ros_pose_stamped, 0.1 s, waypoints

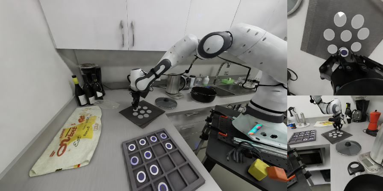R 721 136 31, 0 0 -100, -27 96 0, 35. Camera 299 654 498, 49 -74 -46, -83 -56 2
pose: {position: {x: 0.7211, y: 0.1359, z: 0.0305}, orientation: {x: -0.134, y: 0.991, z: 0.002, w: 0.001}}
gripper: {position: 0.0353}

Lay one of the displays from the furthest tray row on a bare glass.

pose: {position: {x: 0.7263, y: 0.1369, z: 0.0191}, orientation: {x: -0.136, y: 0.991, z: -0.001, w: 0.002}}
gripper: {position: 0.0001}
